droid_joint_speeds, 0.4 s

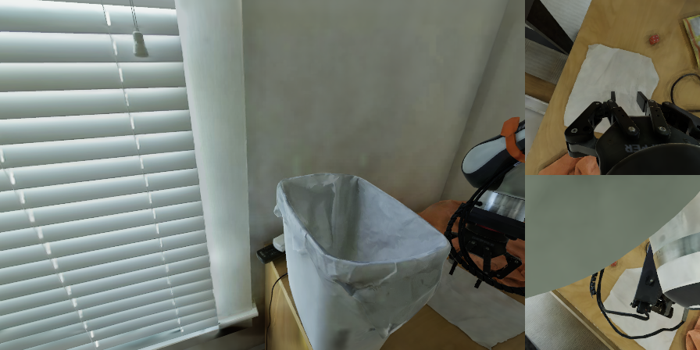R joints -19 26 -4 -118 20 129 29, 507 -166 54, -11 30 -95, 93 37 1, 46. Camera 256 429 506, 88 -27 -39, -29 -96 -1

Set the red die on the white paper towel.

[0.15, -0.03, 0.10, -0.05, 0.02, 0.05, 0.19, 0.48]
